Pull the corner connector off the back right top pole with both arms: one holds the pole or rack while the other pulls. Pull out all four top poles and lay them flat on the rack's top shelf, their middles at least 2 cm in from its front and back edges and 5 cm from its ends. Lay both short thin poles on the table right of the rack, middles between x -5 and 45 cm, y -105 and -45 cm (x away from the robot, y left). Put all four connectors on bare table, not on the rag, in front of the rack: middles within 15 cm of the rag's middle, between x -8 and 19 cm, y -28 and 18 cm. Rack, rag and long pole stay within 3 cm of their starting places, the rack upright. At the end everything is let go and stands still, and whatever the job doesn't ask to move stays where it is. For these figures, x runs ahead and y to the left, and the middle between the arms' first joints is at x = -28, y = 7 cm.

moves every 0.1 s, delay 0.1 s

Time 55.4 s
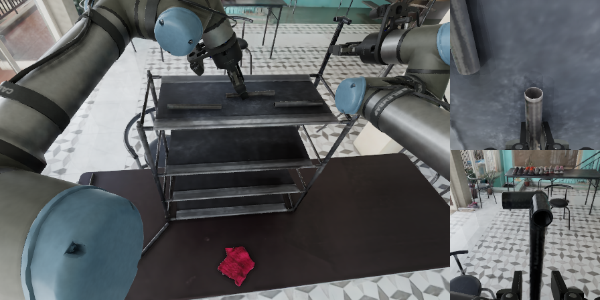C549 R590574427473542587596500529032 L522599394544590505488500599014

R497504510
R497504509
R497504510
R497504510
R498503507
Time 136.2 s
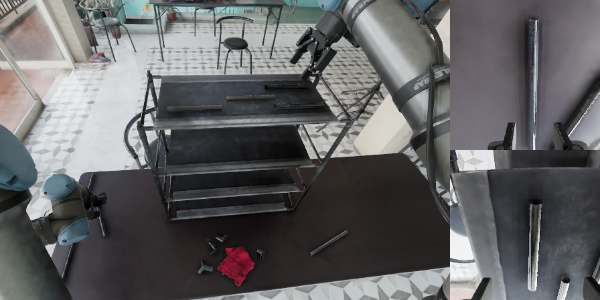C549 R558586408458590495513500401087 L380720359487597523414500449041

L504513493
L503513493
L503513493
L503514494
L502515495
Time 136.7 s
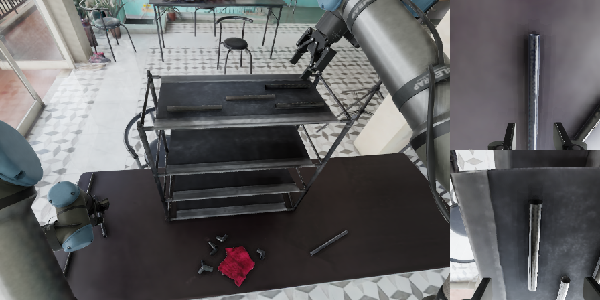C549 R558586408458590495513500401087 L381726357487597523414500449041

L501515497
L500515499
L499514501
L498514503
L498511502
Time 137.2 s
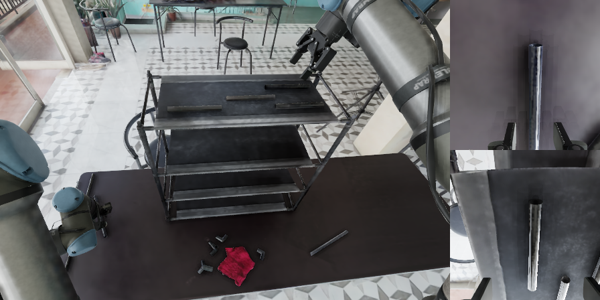C549 R558586408458590495513500401087 L381732356487597522414500449041

L498508502
L499505500
L499504501
L499502500500500500460
L499501500500500500460
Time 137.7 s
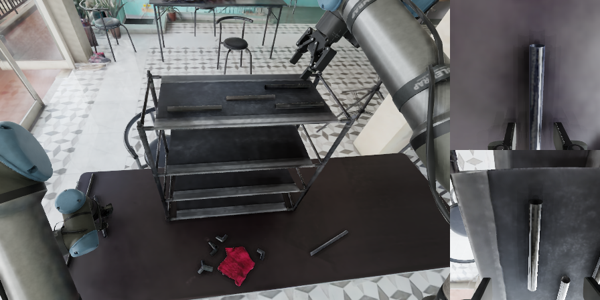C549 R558586408458590495513500401087 L381736357487597522414500449040

L500500499500500500461
L500500499500500500476
L500500499500500500489
L500500499500500500489
L500494499500500500489
L500488499
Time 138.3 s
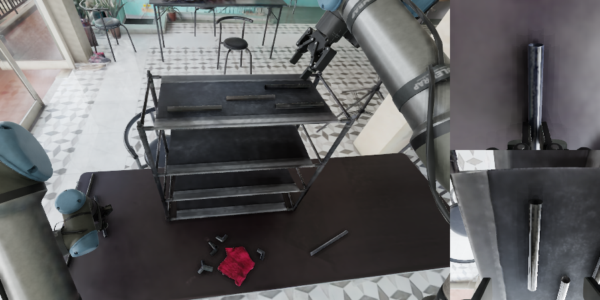C549 R558586408458590495513500401087 L381736357487597522414500449011

L500483500
L500483500
L500483501
L500483500
L499483501
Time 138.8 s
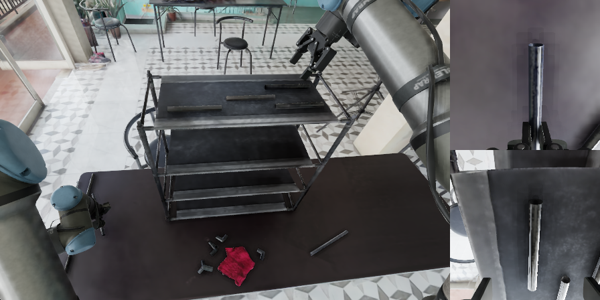C549 R558586408458590495513500401087 L381729356487597522414500449011

L500483500
L500489501
L500494500
hold
hold
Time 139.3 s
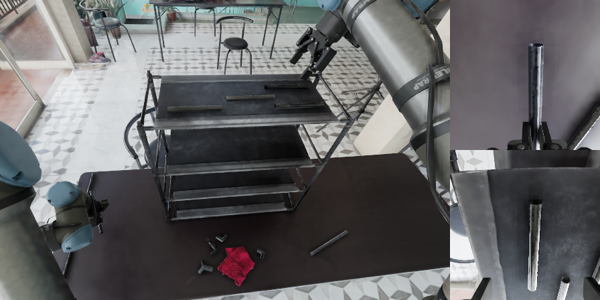C549 R558586408458590495513500401087 L381724356487597522414500449011

L512499498500502500490
L544497488499506500490
L585494473498513499490
L617490452498519499490
L628487433498524499490
L622486418498525500490
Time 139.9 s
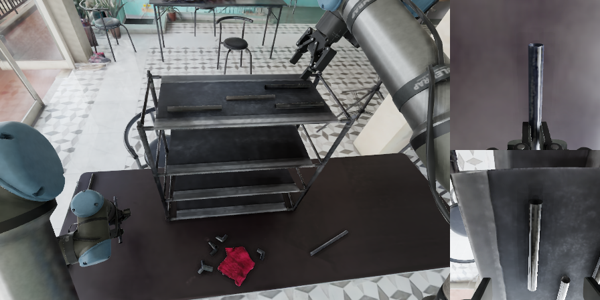C549 R558586408458590495513500401087 L412722344492597522406500465011

L602486414498523500490
L575487422498518500490
L545491446499512500490
L520495475500505500490
L505499494
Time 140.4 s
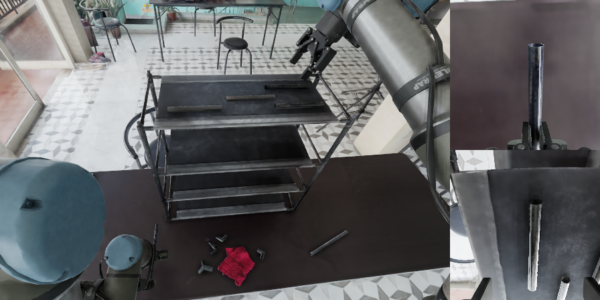C549 R558586408458590495513500401087 L449717312499598520400500493011

hold
hold
hold
L511502506500506500490
L541505518499522500490
L585507531499542500490
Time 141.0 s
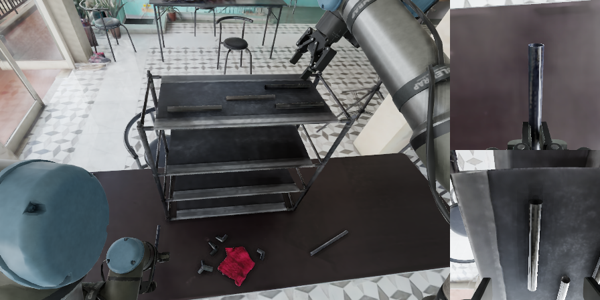C549 R558586408458590495513500401087 L451717313500598521400500498011

L624504531499557500490
L643499517500560500490
L635494500501554500490
L596494492501537499490
L546496493500518499490
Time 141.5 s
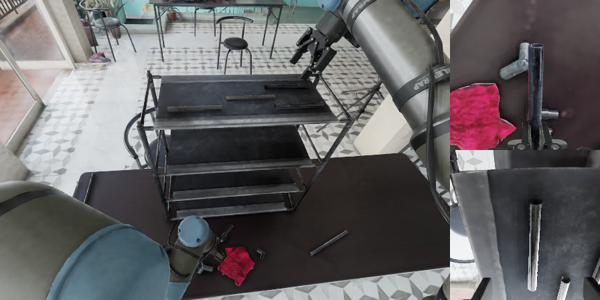C549 R558586408458590495513500401087 L504718320514598515429500570011

L512499498500505500490
hold
hold
hold
hold
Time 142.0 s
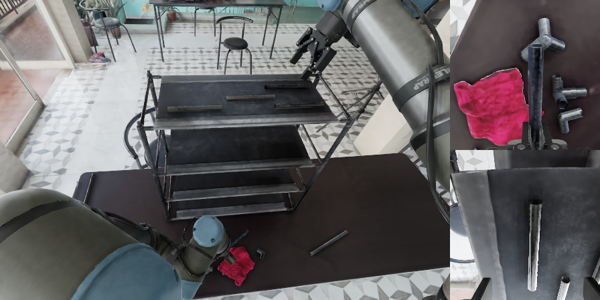C549 R558586408458590495513500401087 L511717319516598513436500577011

L503500502
L511501506500501500490
L523504512500503500490
L536506518500504499490
L548507522500506499490
L560507523500507499490
L570508522500509500490
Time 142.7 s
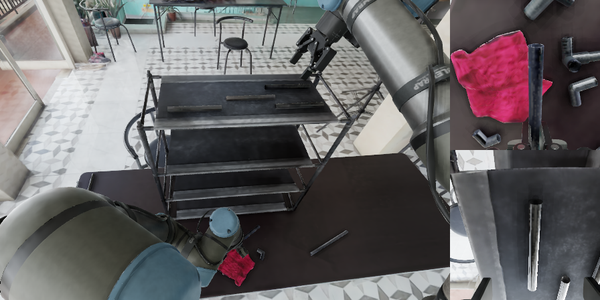C549 R558586408458590495513500401087 L526719326518598513441500581011

L578509519500509499490
L584509516500510499490
L589508510500510499490
L591507503501510499490
L592507495501510499490
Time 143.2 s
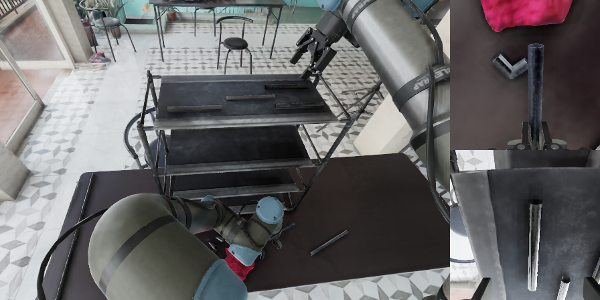C549 R558586408458590495513500401087 L562722334521597511454500589011

L590507489500510499490
L586506483500510500490
L579505478500510499490
L572504473500509499490
L563504472500508499490
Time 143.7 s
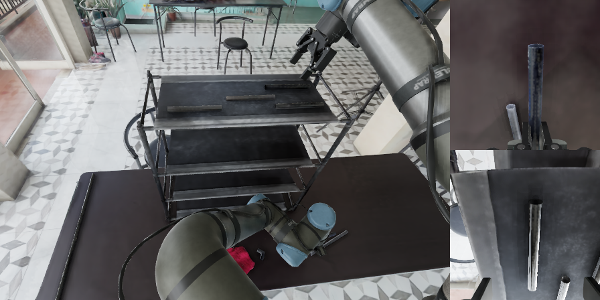C549 R558586408458590495513500401087 L601724328524597508468500595011

L554503472500507500490
L542503475500506500490
L530502480500505500490
L518502487
L508501493
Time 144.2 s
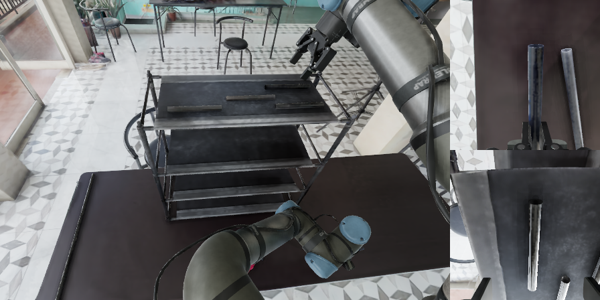C549 R558586408458590495513500401087 L622725317525597506477500597011

L502501498
hold
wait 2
L500507499
L500513500
L500517500
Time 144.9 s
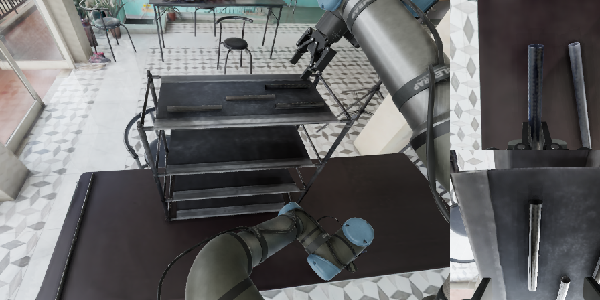C549 R558586408458590495513500401087 L623726316525597505478500598011

L500516500
L500516500
L500516500
L500512500
L500508500
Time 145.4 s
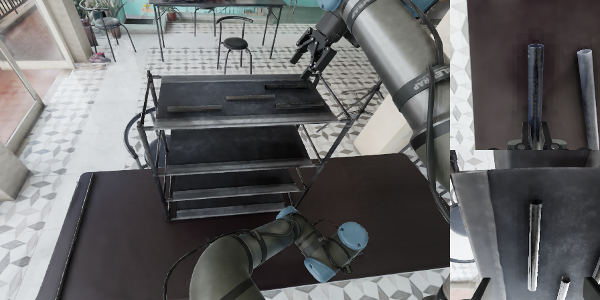C549 R558586408458590495513500401087 L623733316525597505478500598011

L500503500500500500518
L500501500500500500517
L500499500500500500517
L500499500500500500509
L500494500
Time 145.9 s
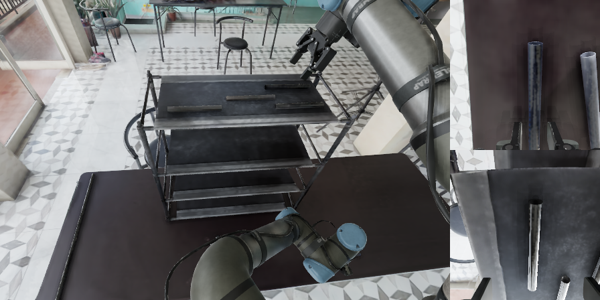C549 R558586408458590495513500401087 L623735316525597505478500598029

L500489500
L500485500
L501484500
L501483500500500500540
L500482500500500500540
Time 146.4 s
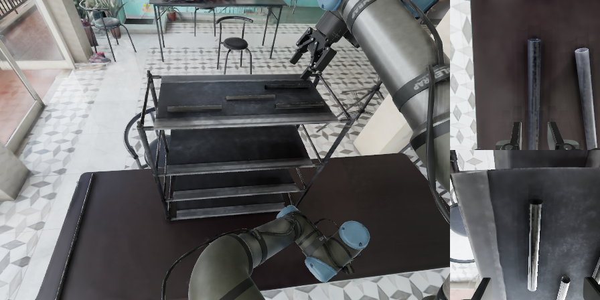C549 R558586408458590495513500401087 L623730316525597505478500598030

L500482500500500500540
L500482500500500500540
L501482500500500500534
L500481500500500500522
L500482500500500499510
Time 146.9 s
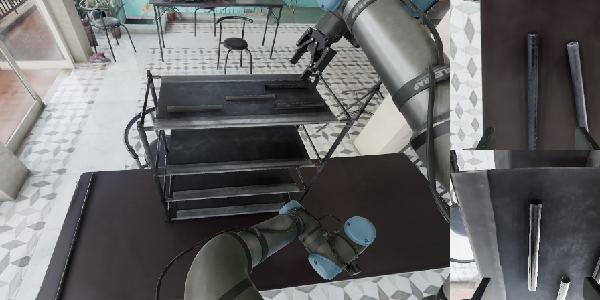C549 R558586408458590495513500401087 L623723316525597505478500598083

L500482500
L501482500
L500481501
L500488501
L500494501
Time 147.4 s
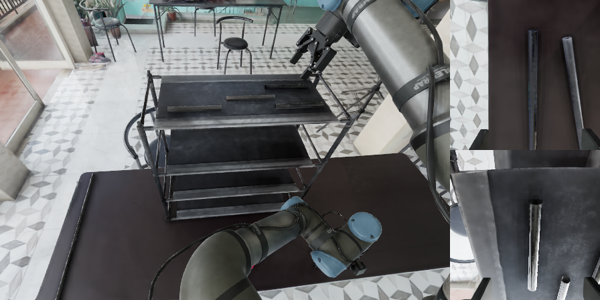C549 R558586408458590495513500401087 L623716316525597505478501598088

hold
hold
hold
hold
hold
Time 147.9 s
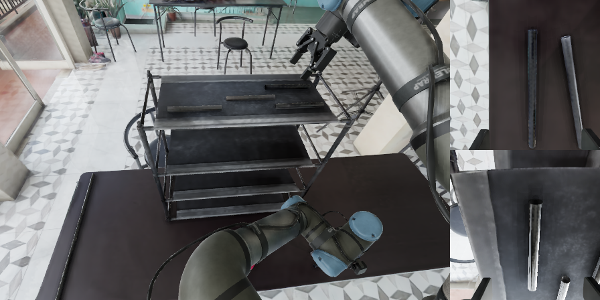C549 R558586408458590495513500401087 L623715316525597505478501598088

hold
hold
hold
hold
hold
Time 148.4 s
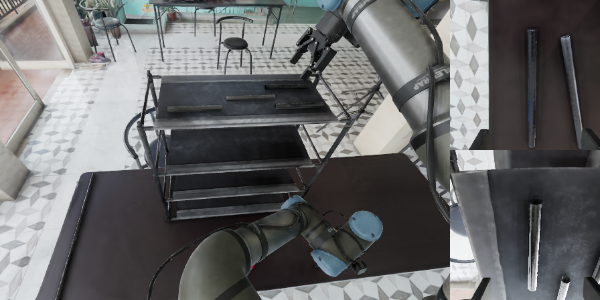C549 R558586408458590495513500401087 L623715316525597505478501598088

hold
hold
hold
hold
hold
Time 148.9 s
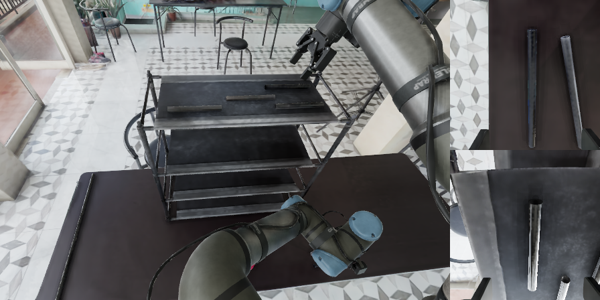C549 R558586408458590495513500401087 L623715316525597505478501598088

done
